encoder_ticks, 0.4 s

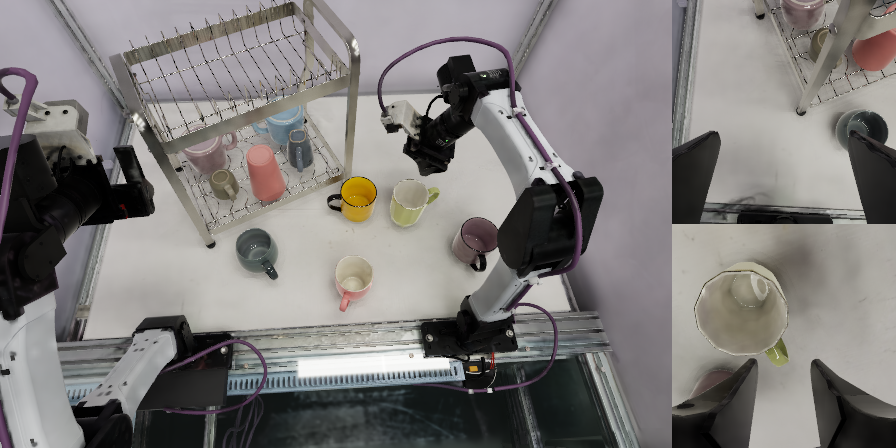R joints 8 98 93 -72 -21 -65, 341 -228 190, 18 39 -90, 96 -26 7, 38. L joints 1 48 86 -70 -1 -1, 187 314 367, 85 4 -52, 4 -100 0, 90. Camera -155 -4 857, 47 -3 -88, -6 -100 0
2140,3159,3109,1227,1805,1303,38,2063,2593,3029,1246,2040,2042,90

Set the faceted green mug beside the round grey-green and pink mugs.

2154,3199,3128,1169,1815,1271,39,2077,2592,3025,1251,2054,2050,91
